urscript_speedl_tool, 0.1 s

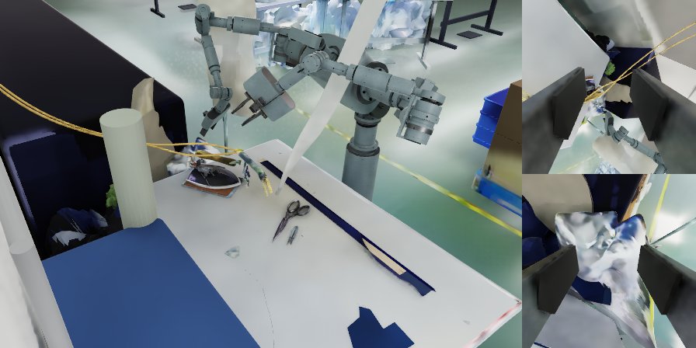R -269 1113 2018, -41 83 39, 54 -13 83, 62. L -66 694 1351, -69 68 24, -64 -73 24, 44. Camera 1185, 0 56 83, 100 0 0

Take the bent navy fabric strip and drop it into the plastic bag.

speedl(in_tool([0.029, 0.007, -0.045, 0.00, 0.00, 0.00]), a=5) # right
rq_move(76) # right
speedl(in_tool([0.000, 0.000, 0.000, 0.00, 0.00, 0.00]), a=5) # left
rq_move(127) # left
